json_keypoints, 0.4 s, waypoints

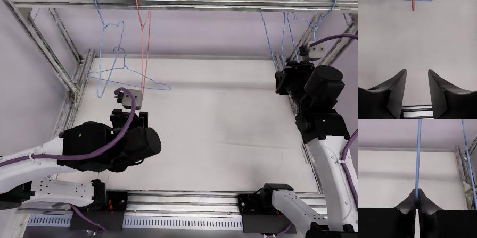R 347 -296 342, 98 7 -20, 6 -100 -3, 4. L 168 141 304, 87 -5 -50, -7 -100 -2, 35. Camera -115 14 853, 49 1 -87, 2 -100 0
{"right": {"points": [229.6, -304.2, 366.4, 346.2, -284.5, 342.5, 347.6, -308.2, 341.8]}, "left": {"points": [64.4, 146.7, 363.9, 166.3, 112.9, 303.6, 170.2, 168.2, 304.7]}}

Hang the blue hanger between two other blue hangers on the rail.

{"right": {"points": [203.4, -306.6, 358.8, 321.9, -294.2, 341.4, 322.2, -314.2, 340.7]}, "left": {"points": [64.8, 147.6, 364.0, 166.5, 113.0, 303.5, 170.7, 169.1, 304.6]}}
